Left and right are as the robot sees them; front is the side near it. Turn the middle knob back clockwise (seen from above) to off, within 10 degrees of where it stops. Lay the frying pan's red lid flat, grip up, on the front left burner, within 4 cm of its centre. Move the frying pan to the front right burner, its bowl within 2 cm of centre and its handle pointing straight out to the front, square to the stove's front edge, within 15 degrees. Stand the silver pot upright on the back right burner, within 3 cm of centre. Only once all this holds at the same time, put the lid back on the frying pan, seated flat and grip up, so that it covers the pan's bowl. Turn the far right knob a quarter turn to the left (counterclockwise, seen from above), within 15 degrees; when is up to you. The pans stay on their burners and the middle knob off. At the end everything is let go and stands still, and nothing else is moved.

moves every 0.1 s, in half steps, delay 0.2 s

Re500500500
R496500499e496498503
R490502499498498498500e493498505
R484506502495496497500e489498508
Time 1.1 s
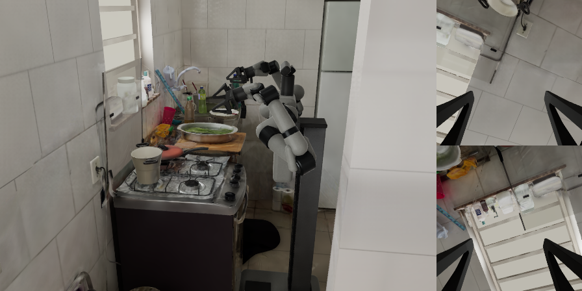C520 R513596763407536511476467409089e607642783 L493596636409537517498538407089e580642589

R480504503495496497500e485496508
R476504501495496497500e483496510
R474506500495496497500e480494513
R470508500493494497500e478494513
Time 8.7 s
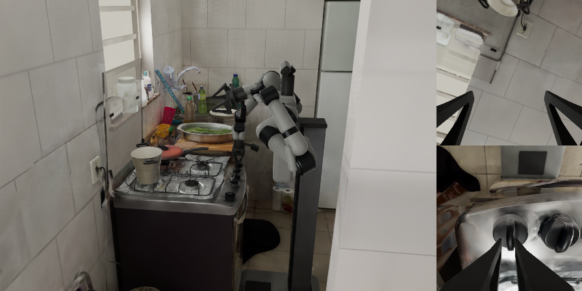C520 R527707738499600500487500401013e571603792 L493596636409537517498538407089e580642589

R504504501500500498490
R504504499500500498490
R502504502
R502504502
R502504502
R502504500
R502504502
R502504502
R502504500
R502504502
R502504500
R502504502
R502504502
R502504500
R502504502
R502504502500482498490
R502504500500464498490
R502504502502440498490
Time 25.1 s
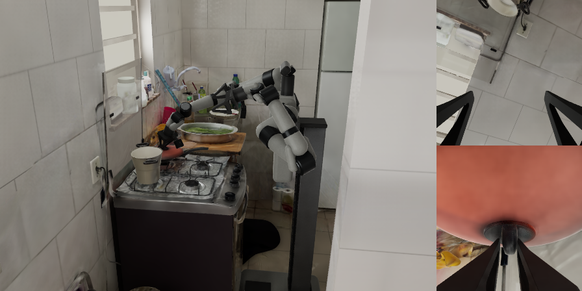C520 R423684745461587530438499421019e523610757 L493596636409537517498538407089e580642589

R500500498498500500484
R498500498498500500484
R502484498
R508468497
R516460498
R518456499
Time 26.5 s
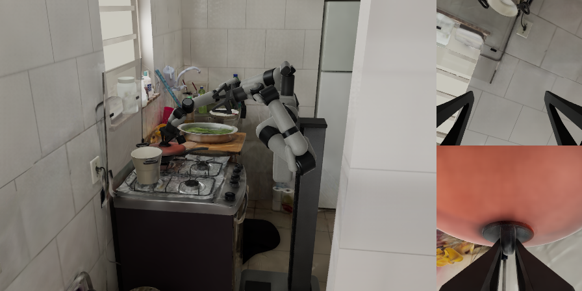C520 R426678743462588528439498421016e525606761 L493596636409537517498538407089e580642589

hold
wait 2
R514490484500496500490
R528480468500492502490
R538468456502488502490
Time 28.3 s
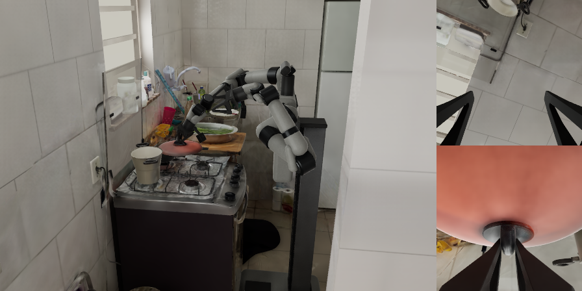C520 R451667713454586521457500410016e533595767 L493596636409537517498538407089e580642589

R527528434500488502490
R525534436502488502490
R525536432502486502490e477536479
R529540431500486500490e479540477
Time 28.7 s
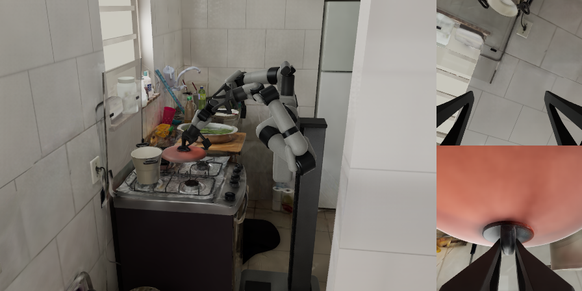C520 R456670701451585519465500406016e530597763 L493596636409537517498538407089e580642589

R531542433500486498490
R529542433500486500490
R522538438500488502490
R515532447500490502490
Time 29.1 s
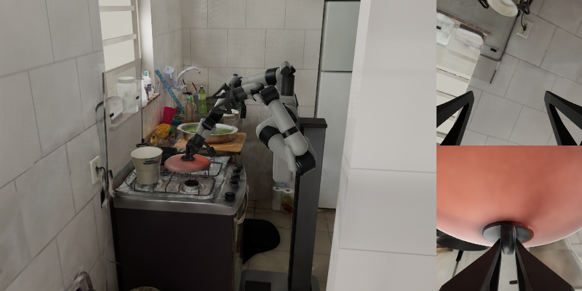C520 R462678689450585515473501404016e526603758 L493596636409537517498538407089e580642589

R511526462500494500490
R510524470500496500490
R509524477500496502490
R505520479
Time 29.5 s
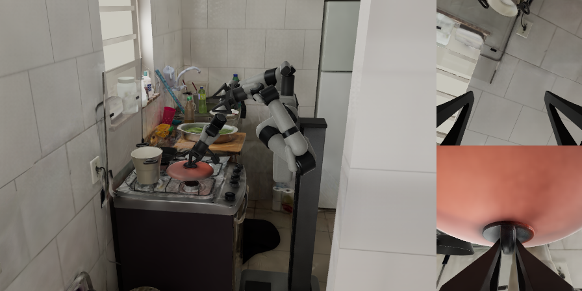C520 R465683680448585512479501402016e523607753 L493596636409537517498538407089e580642589

R505518481500496500490
R502512486
R501514492
R499516494
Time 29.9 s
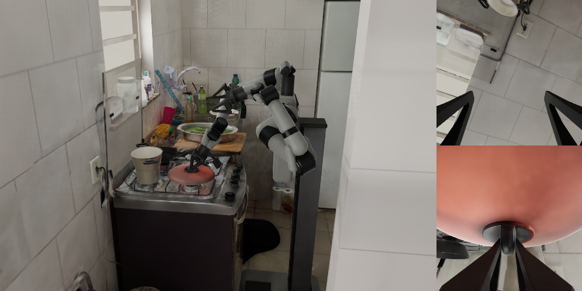C520 R467687677448585512481502402016e522609751 L493596636409537517498538407089e580642589

R499518494
R499518492
R499512492498498500516
R499506494498498500516
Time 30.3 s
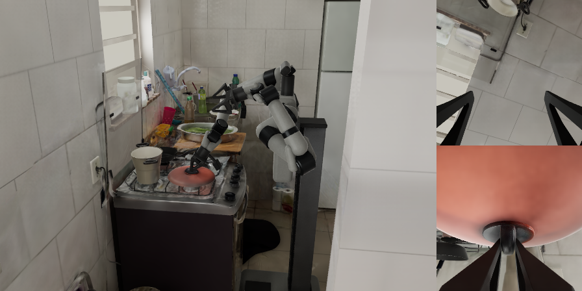C520 R467689676448584512481503402016e522611750 L493596636409537517498538407089e580642589

R499502496498498500515
R499502494
R499504494
R499504494
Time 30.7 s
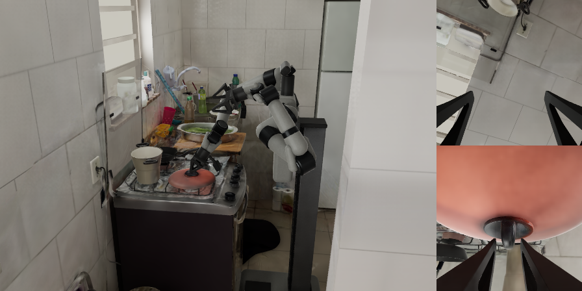C520 R467690676448584513481503402030e521611750 L493596636409537517498538407089e580642589

R499502496
hold
hold
hold
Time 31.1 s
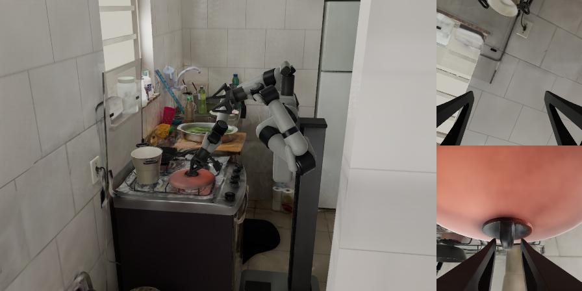C520 R467690676448584512481502402030e522611750 L493596636409537517498538407089e580642589

hold
R507480507
R516460514
R504464540493504497500
R481476565487510496500
R472490587485512494500
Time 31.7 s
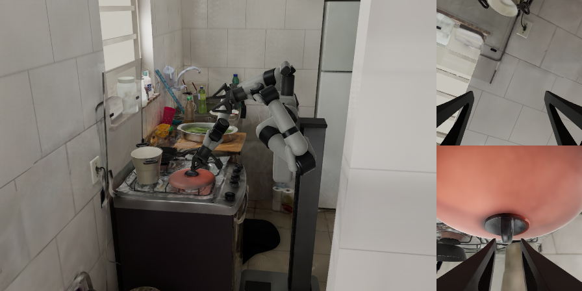C520 R469686676448585509483499402030e523610753 L493596636409537517498538407089e580642589

R487496563491508493500
R487496548489506493500
R481496551485506494500
R470498573485510494500
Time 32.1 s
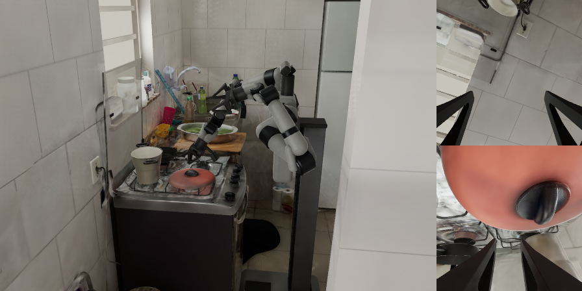C520 R464684689451587505476492403030e528607763 L493596636409537517498538407089e580642589

R482504559491508493500
R484506557489506493500
R480504557485506492500
R471502577485510492500
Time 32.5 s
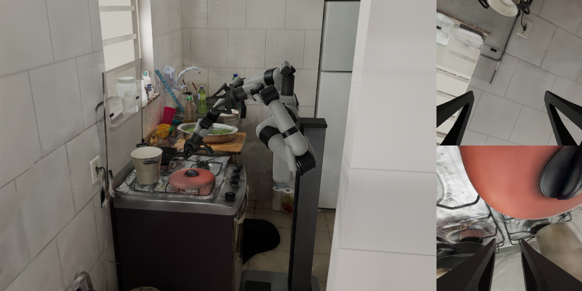C520 R459682699453588499472484405030e532605769 L493596636409537517498538407089e580642589

R480506561489510493500
R488506554487508494500
R484504557485506492500
R475502576485510492500
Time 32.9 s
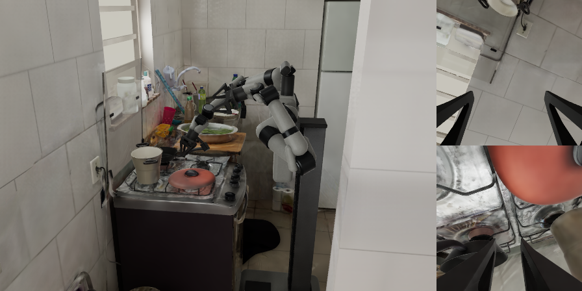C520 R454683710456589492467476409030e536605773 L493596636409537517498538407089e580642589

R482504561489508493500
R491506550487506494500
R488504556485506492500
R478502574483510492500
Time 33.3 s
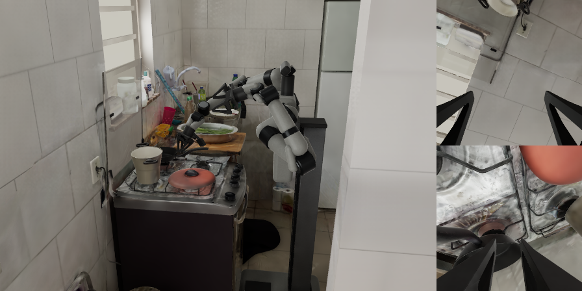C520 R449683722459590485462469413030e538605776 L493596636409537517498538407089e580642589

R487502563489510493500e508514513
R493504551487508494500
R494506555485506492500
R486506573483508492500
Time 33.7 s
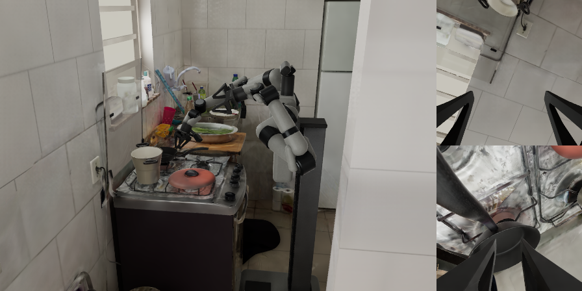C520 R445682734461590478457462418030e539607778 L493596636409537517498538407089e580642589

R489504552487506494500
R492504544487506494500
R491502536485504494500
R488500544485506494500
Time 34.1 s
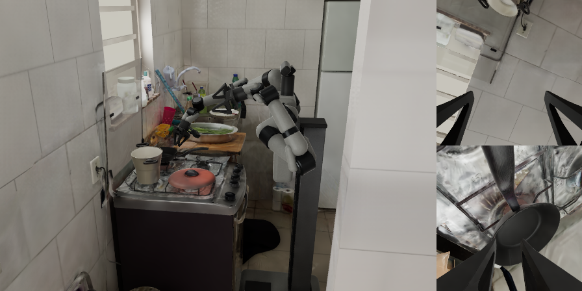C520 R443683747464589472451457424030e539610779 L493596636409537517498538407089e580642589

R491502538489504495500
R493504521492502497500
R496502513493500497500
R496502513493500497500
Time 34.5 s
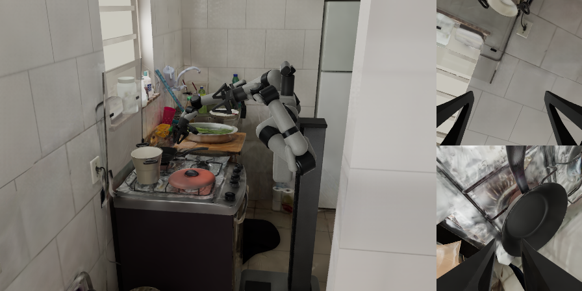C520 R440683756465587466447452430030e536612777 L493596636409537517498538407089e580642589

R496502513
R497502508496502499500
R499502504
R497500508496500499500
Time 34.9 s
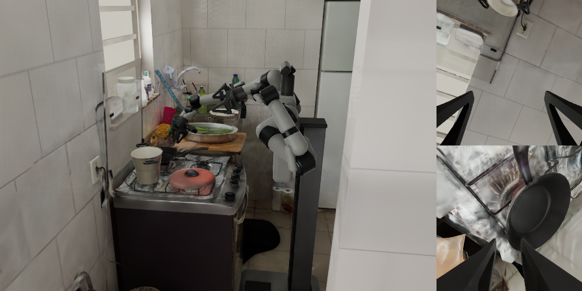C520 R439683760466587464445450433030e534614775 L493596636409537517498538407089e580642589

R497500510496500499500
hold
R501504496
R501500494
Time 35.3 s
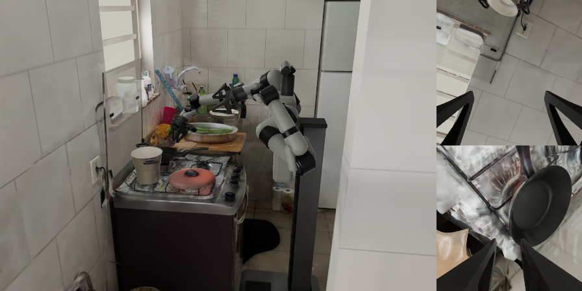C520 R439683762466586462444449435030e532614773 L493596636409537517498538407089e580642589

R499498496
R499500496
R499500496
hold
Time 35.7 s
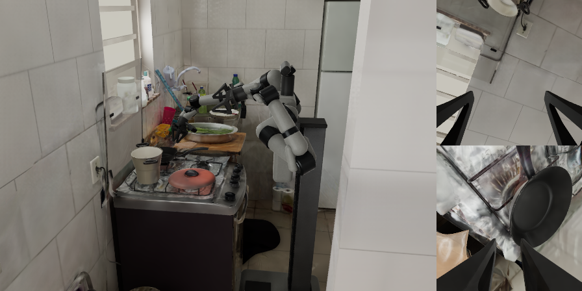C520 R439683762466586462444449435030e532615773 L493596636409537517498538407089e580642589

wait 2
R494520489
R489538477500498500500
R485554466
R487554464
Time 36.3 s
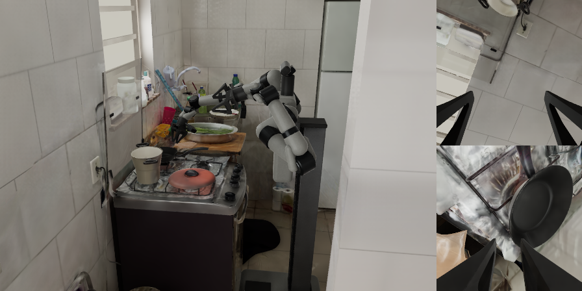C520 R438685761466586462445449434030e531616772 L493596636409537517498538407089e580642589

R490536473
R493526481
R490522487
R494518489
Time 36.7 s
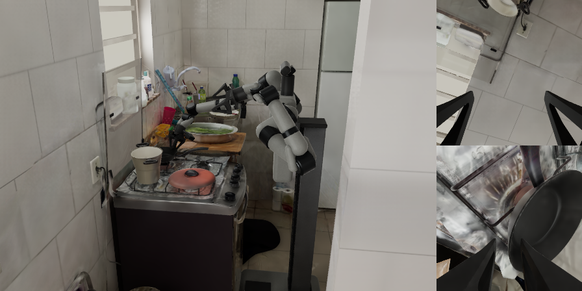C520 R435693756467586462445449434030e527622767 L493596636409537517498538407089e580642589

R500512488498498498469
R501502496498498498469
R500500500500500500482
R500500498500500500494
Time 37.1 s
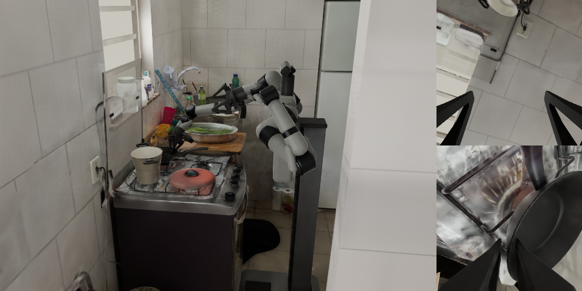C520 R434696755467586461445449434012e525625764 L493596636409537517498538407089e580642589

R500502502502500500494
R500502502500500500494
R502490502
R502476502
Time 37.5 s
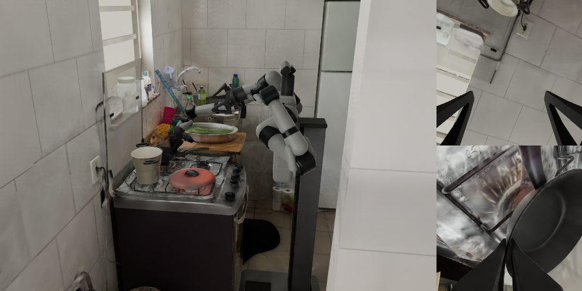C520 R434696755467586460445448434006e525625764 L493596636409537517498538407089e580642589

R502466502
R501462508
R495466509
R489468508e508492513
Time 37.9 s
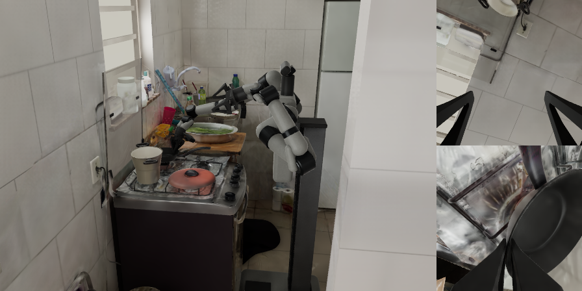C520 R437695753470587460444450434006e526622765 L493596636409537517498538407089e580642589

R484472502e505496509
R486474498
R490480497
R491482495
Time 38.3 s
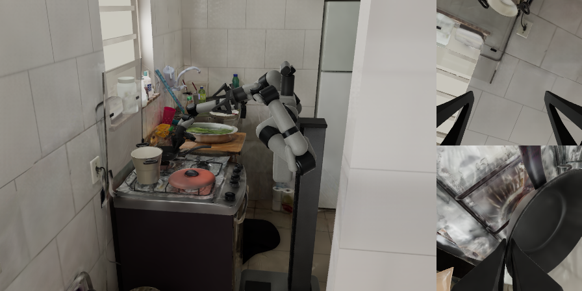C520 R438694755470587461444451433006e528621768 L493596636409537517498538407089e580642589

R490482497
R490484501
R494490501
hold
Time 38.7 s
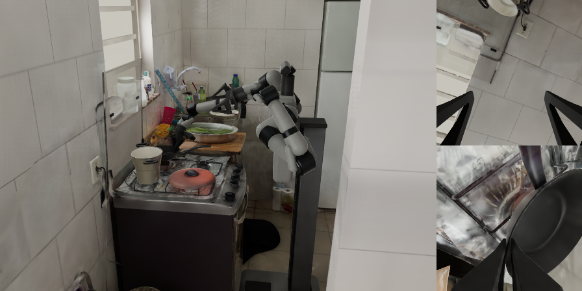C520 R437692754469586460445449434006e528621768 L493596636409537517498538407089e580642589

hold
hold
hold
R521500495
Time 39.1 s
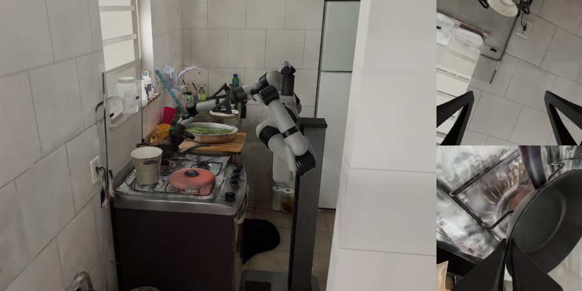C520 R436691755468586460445449434006e529620769 L493596636409537517498538407089e580642589

R543500492502500500494
R562494497
R564486509502502502494
R562484509
R561490501
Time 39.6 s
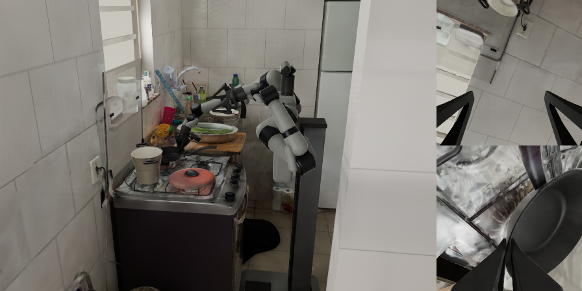C520 R446693751471587461445451432006e537616776 L493596636409537517498538407089e580642589

R564492497
R566492497500500502494
R564490499
R562490497500500502494
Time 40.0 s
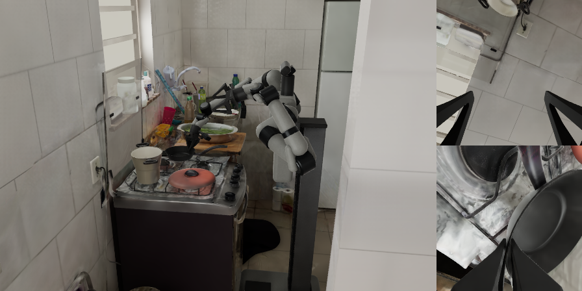C520 R460692749471588461446452431006e548609784 L493596636409537517498538407089e580642589

R562492495
R562496497502500502494
R558498498
R550498499
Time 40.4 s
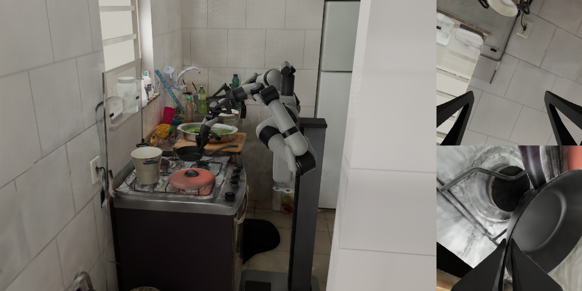C520 R474691747472588462446453430006e557603788 L493596636409537517498538407089e580642589

R535500501
R527504502
R520506501
R518508499
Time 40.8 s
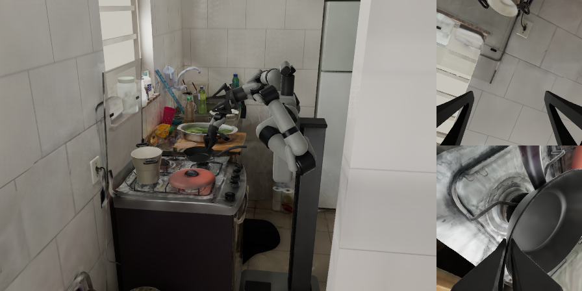C520 R484691746472588462446453430006e564598790 L493596636409537517498538407089e580642589

R514506500
R510504501
R506510501
R500514502
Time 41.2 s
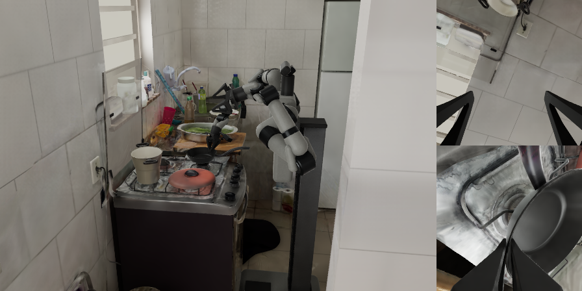C520 R488692745472588462446453430006e566598790 L493596636409537517498538407089e580642589

R500518500
R500520502
R500516500
R498510502
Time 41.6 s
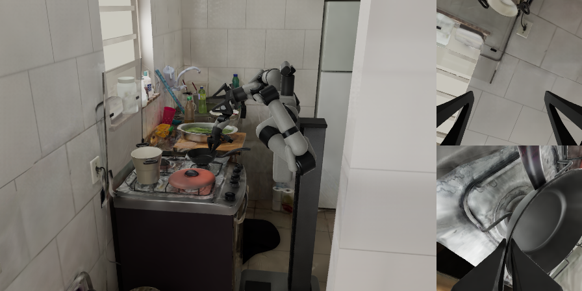C520 R488694745471588463446453430006e566598790 L493596636409537517498538407089e580642589

R498506502
R498506502
R498506500
R498506500
R500504500
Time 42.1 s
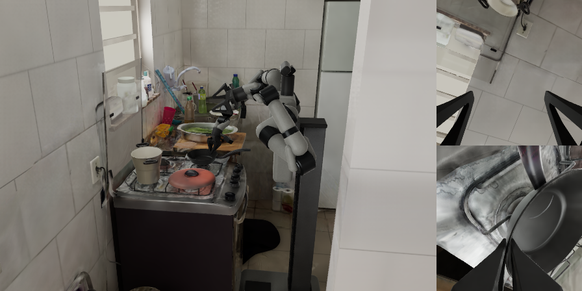C520 R489695745471588462446453430006e566599790 L493596636409537517498538407089e580642589

hold
hold
hold
R500500502502500498522
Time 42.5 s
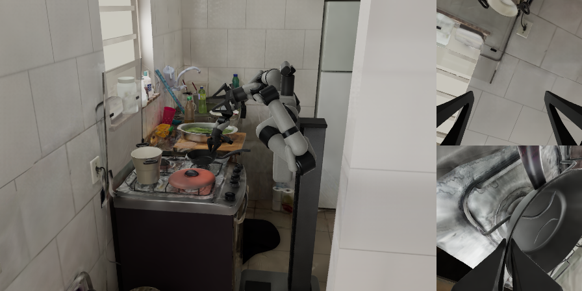C520 R488695745471588462447452430006e566599790 L493596636409537517498538407089e580642589

R500500500502500498522
R500500502502498500518
R503504504
R503504504
R503504504
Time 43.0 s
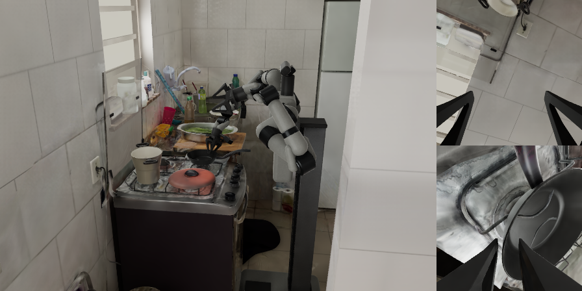C520 R488695745471588462447452430026e565599790 L493596636409537517498538407089e580642589

hold
R507482509
R514460516
R495432497497508494508
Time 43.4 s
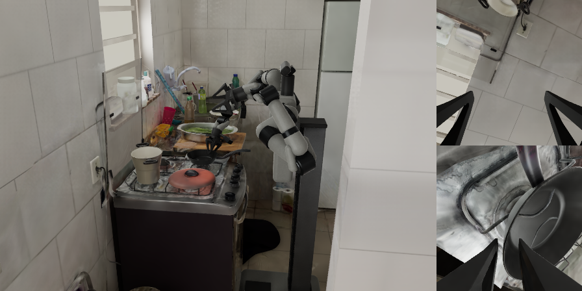C520 R488695745471588462447452430026e566598790 L493596636409537517498538407089e580642589

R473420467494516489508
R458436443495516491505
R455460438495516493500
R461476437494516489500
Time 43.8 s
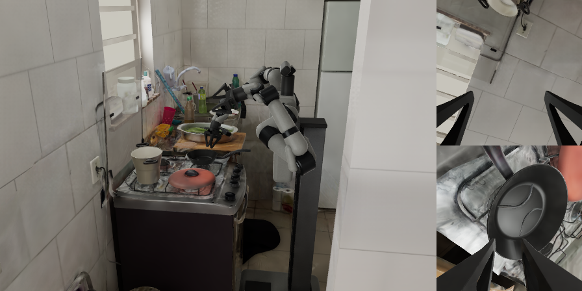C520 R485683744472588463440453435033e568594790 L493596636409537517498538407089e580642589

R478486457495508493500
R476486457495508493500
R467484452494514489500
R456476435494514489500
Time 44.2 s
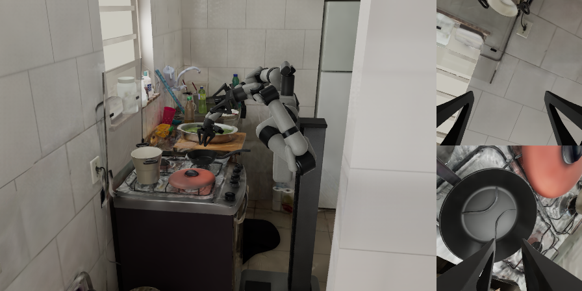C520 R478678734473589462431455443033e562595788 L493596636409537517498538407089e580642589

R474486457497508494500
R475488463497510492500
R466486458496516488500
R457476439494516489500
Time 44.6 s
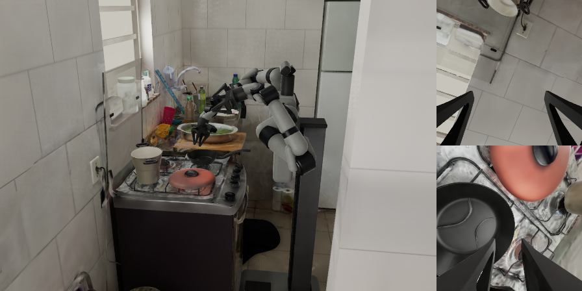C520 R471675725474589461424457451033e555597786 L493596636409537517498538407089e580642589

R475484453495508495500
R476488461497508492500
R466486458496516488500
R457478439494516489500
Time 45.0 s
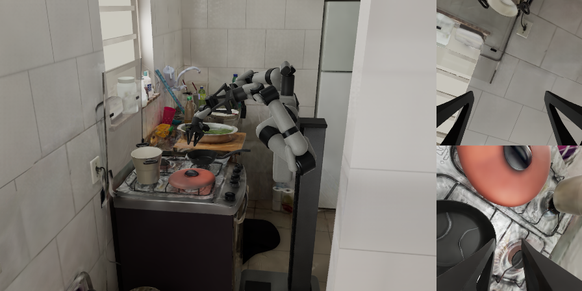C520 R464672716476589461418460459033e547599782 L493596636409537517498538407089e580642589

R477484453495506495500
R478488459495508493500
R466486458494516489500
R457478439494516487500
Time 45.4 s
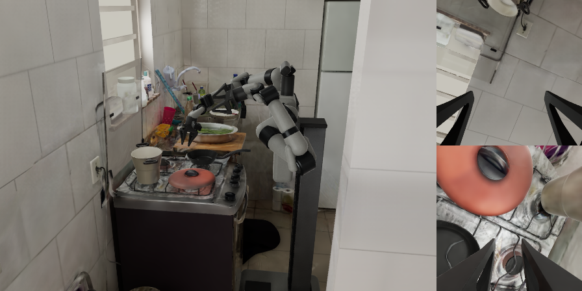C520 R457668708477589461413463468033e540602777 L493596636409537517498538407089e580642589

R481486450495506491500
R480486456497508492500
R467484456497516490500
R459476437494516489500e454520446
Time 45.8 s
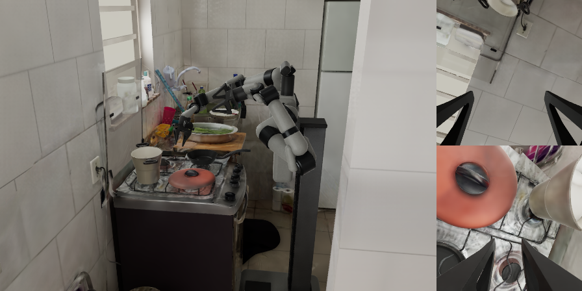C520 R450665699478589460408468478033e532604771 L493596636409537517498538407089e580642589

R481482448495506493500e471516464
R482490456495506493500
R477502469496512488500
R476494461494512489500
